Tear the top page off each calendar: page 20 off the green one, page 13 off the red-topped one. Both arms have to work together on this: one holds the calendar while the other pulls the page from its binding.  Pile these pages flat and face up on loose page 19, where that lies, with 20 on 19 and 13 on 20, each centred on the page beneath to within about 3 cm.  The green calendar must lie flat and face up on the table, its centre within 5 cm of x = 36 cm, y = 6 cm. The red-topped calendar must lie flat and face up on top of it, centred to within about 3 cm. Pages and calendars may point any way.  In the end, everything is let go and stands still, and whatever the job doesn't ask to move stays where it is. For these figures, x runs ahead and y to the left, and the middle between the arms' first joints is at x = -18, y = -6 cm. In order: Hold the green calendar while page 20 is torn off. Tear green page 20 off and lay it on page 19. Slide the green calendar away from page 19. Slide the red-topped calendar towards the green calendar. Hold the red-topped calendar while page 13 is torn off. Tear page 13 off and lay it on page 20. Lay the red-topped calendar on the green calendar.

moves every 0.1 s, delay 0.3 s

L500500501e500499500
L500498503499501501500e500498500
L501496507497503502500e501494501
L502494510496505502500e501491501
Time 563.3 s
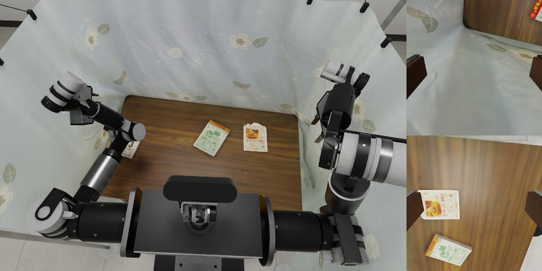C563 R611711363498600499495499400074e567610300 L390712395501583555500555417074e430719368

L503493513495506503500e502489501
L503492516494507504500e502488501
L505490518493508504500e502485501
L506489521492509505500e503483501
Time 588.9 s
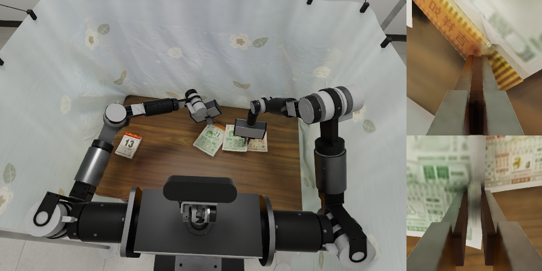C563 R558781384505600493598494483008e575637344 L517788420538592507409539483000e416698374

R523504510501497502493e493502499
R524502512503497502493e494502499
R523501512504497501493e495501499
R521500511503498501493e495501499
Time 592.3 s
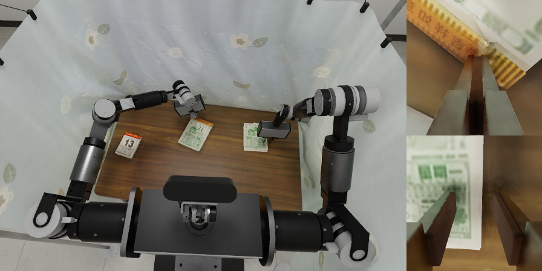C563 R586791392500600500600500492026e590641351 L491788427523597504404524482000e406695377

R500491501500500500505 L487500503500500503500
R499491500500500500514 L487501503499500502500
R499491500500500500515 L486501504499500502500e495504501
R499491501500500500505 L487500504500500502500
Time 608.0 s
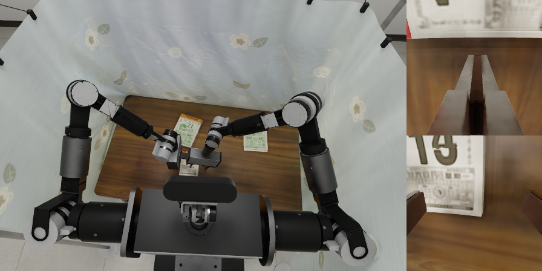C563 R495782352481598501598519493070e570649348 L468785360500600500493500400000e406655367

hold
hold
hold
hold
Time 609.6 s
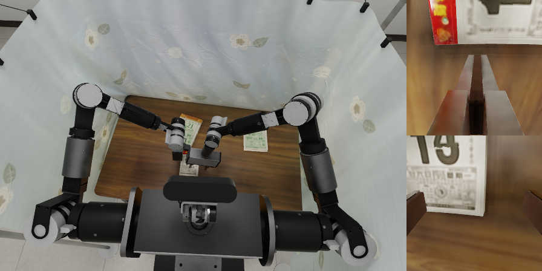C563 R495782352481598501598519493070e571651350 L471784371492599492498491400000e408664370

L515492503485500498500e509524505
L516490500484500496500e509523504
L516490498485501495500e508521503
L513491497488501495500e507517502
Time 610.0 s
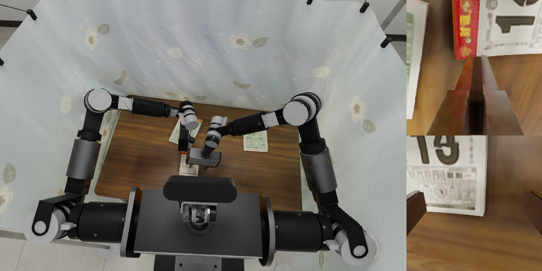C563 R495782352481598501598519493070e571651350 L477781374491595471499471404000e412673372

L510492497491500495500e504512501
L506495499495500497500e502507501
L503499500e502503500
hold
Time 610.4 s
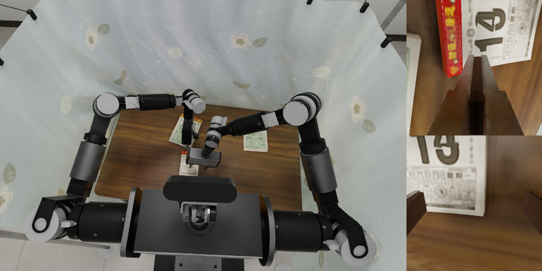C563 R495782352481598501598519493070e571651350 L482777373496588453495453412000e415680373

hold
hold
hold
R500503502500500501460 L500505500
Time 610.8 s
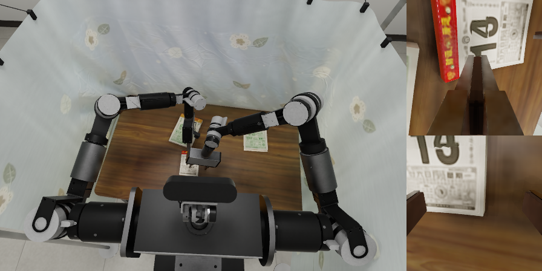C563 R495782352481598501598519493070e571651350 L483776373497588452495452412000e415682373

R500505504500500501460 L500511500
R501506504500500500474 L500513499
R500506504500500500489 L500512499
R500507504500500500495e503510507 L500512500
R500507503e503510507 L500512500e499514502
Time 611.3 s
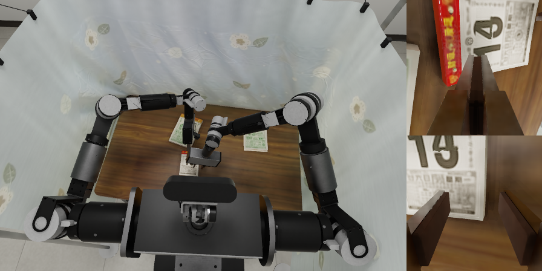C563 R495784353480598501598520493029e571652351 L483780373497588452495452412000e416684374

R500507501 L500513499e498515502
R500507501 L500513499
R500506500 L500509500
R500505500 L500505500
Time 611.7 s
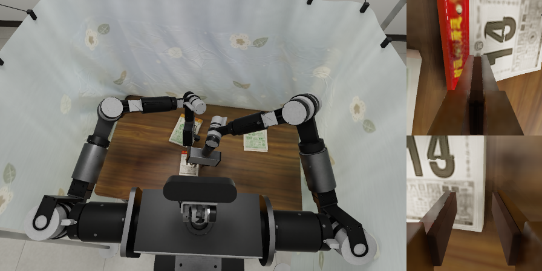C563 R495786355480598501598520493025e572655353 L483785373497588452495452412000e416688374

R500504500 L500504500
R500503500 L500503500
R500503500 L500503500
R500503500 L500503500
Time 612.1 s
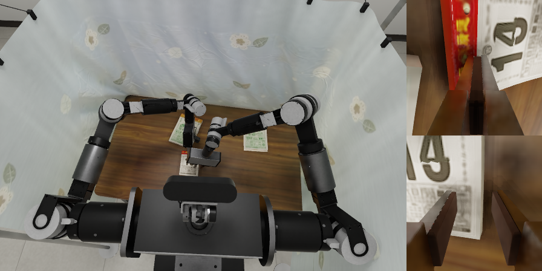C563 R495789355480598501598520493025e571657353 L483788373497588452495452412000e416690374

R500501500500500500475e503505504
R500500500500500500475e503504503 Le498506501
R500500500500500500493 Le498505501
R501500500500500500493
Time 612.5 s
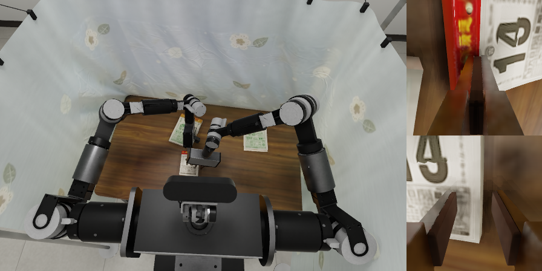C563 R495790355480598501598520493008e571657354 L483789373497588452495452413000e416691374

R500500500500500500493
R500499496
R500498492
R501497491
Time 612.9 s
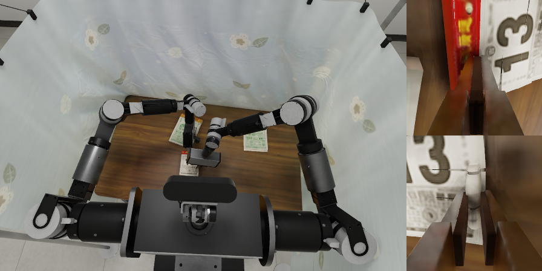C563 R495790355480598501598520493008e571658354 L483789373497588452495452413000e415692375

R501495491
R501496494
R502496497
R502494497e506499502
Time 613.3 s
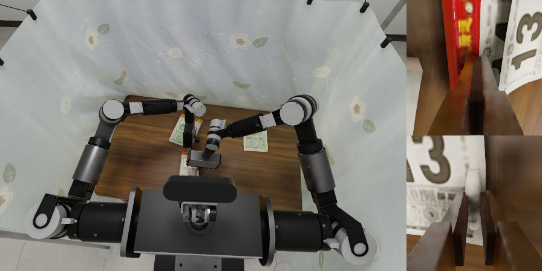C563 R495788351480598501598520493008e571656353 L483789373497588452495452413000e415692375

R502493498e507499503 Le497506501
R501495498 Le497507501
R502496498
R502495499
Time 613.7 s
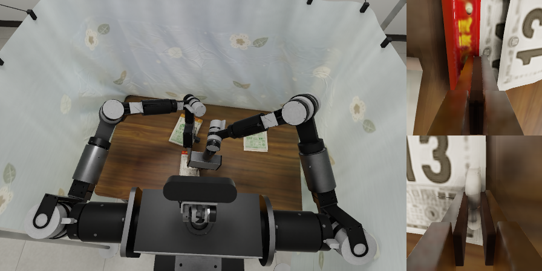C563 R496786350480598501598520493008e572655353 L483789373497588452494452413000e415692375

R501495499
R501496499
R502496500
R501497500e506502504
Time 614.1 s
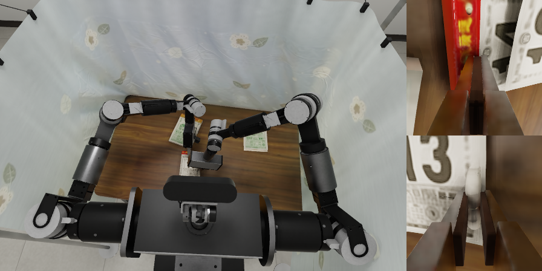C563 R496784349480598501598520493008e573654353 L483789373497588452494452413000e415694375

R501498499e505504504
R500498499
R501497500
R501497500 Le498506501
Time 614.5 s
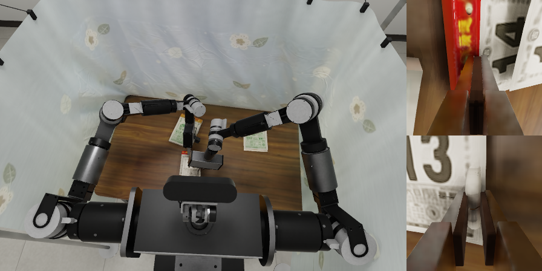C563 R497783349480598501598520493008e575653353 L483789373497588452495452413000e415694375

R501498500 Le497507501
R500498500
R500497500
R501497500
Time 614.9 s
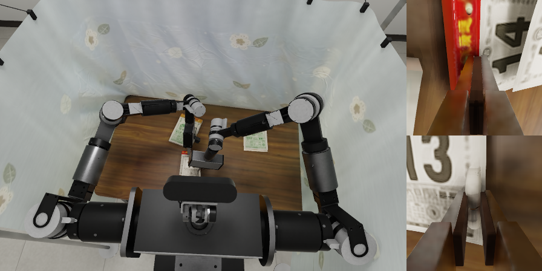C563 R497782349480598501598520493008e576653353 L483789373497588452494452413000e414695375

R501498500e505503503
R501498499e505503504
R500498499
R501498500
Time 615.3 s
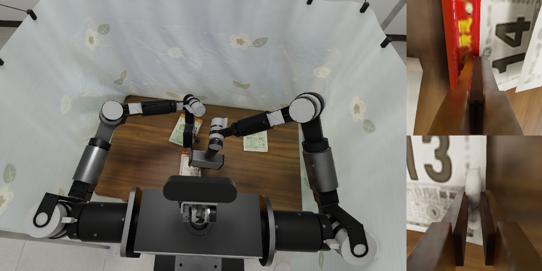C563 R498781349481598501598519493008e576653353 L483789373497588452494452413000e414695375

hold
hold
hold
hold
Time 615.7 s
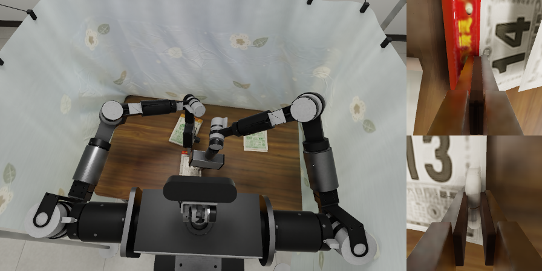C563 R498780349480598501598520493008e578653354 L483789373497588452495452413000e414695375

hold
R501500500e500500500
R505502502500500499493e500499499
R511504504499499497493e499497498
R516507505499498496493e499495497
R521508507499498495493e499494497
R526509509499497495493e500493496
R529509512499497495493e500491495
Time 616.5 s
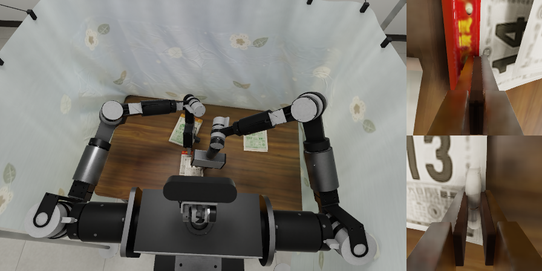C563 R502782350484599500599516494008e578652353 L483789373497588452495452413000e414695375

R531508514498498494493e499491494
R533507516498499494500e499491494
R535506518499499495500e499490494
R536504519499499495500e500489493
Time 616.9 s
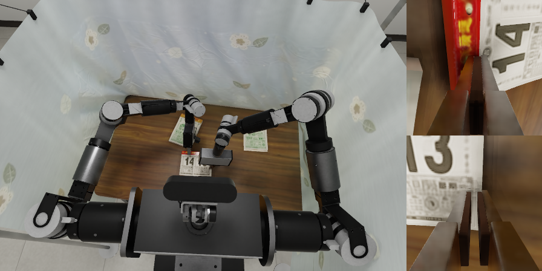C563 R514786354492600497600508498000e577648351 L483789373497588452495452413000e414695375

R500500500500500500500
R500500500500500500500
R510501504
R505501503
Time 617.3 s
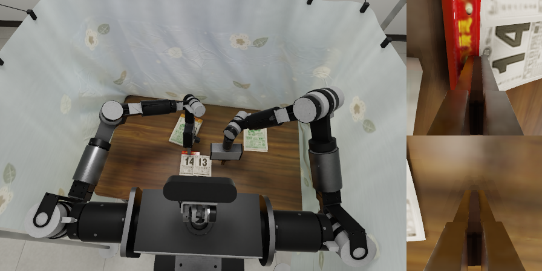C563 R523787359496600495600504499000e577645349 L483789373497588452495452413000e414695375

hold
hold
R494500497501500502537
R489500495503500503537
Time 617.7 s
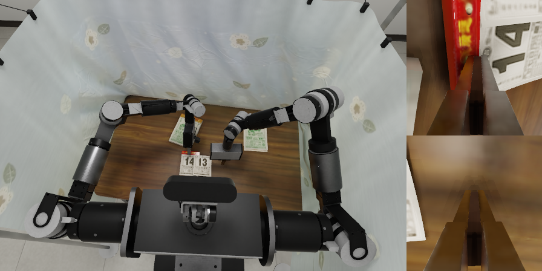C563 R526788359498600495600502500000e576644348 L483789373497588452495452413000e414695375

R490499496503501502520
R491499496502501502500
R491500496502500503500e501501501
R492500496502500502500e501501501
R492500496502500502500
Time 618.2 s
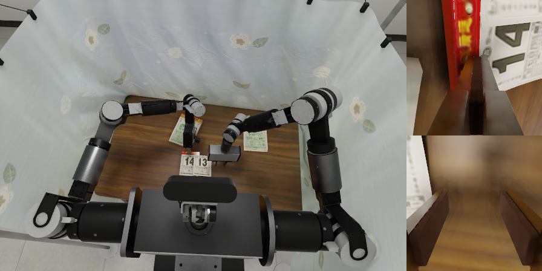C563 R522787358494600499600506499037e574644347 L483789373497588452495452413000e414695375

R493500497502500502500
R494500497501501502500
R495500498501501501500
R495500498502500501500
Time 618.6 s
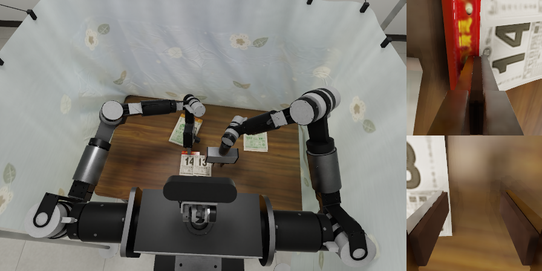C563 R518787357490600502600510499037e573643346 L483789373497588452495452413000e414695375

R495500498e503502503
R497500498501500501500e505504505
R496500498
R497500499
